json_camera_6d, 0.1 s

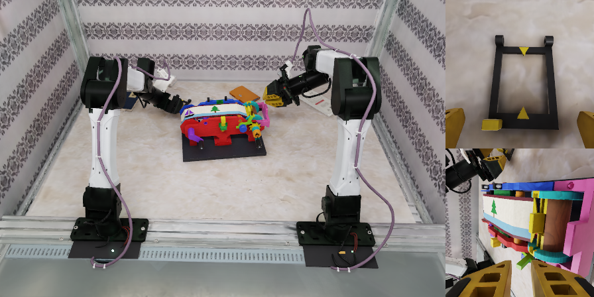R 142 -158 1119, -83 32 45, 55 53 64, 13. L -205 -168 1315, 34 15 93, 85 36 -38, 89. Camera 820, 0 -73 -69
{"right": {"position": [0.142, -0.158, 1.119], "rotation": [0.028, -0.786, 0.618, 0.554, 0.527, 0.645], "gripper": 0.013}, "left": {"position": [-0.205, -0.168, 1.315], "rotation": [0.389, -0.921, 0.003, 0.854, 0.360, -0.375], "gripper": 0.089}}

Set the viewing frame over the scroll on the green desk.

{"right": {"position": [0.143, -0.157, 1.120], "rotation": [0.031, -0.785, 0.619, 0.558, 0.527, 0.641], "gripper": 0.012}, "left": {"position": [-0.198, -0.169, 1.329], "rotation": [0.384, -0.923, -0.003, 0.859, 0.358, -0.366], "gripper": 0.090}}
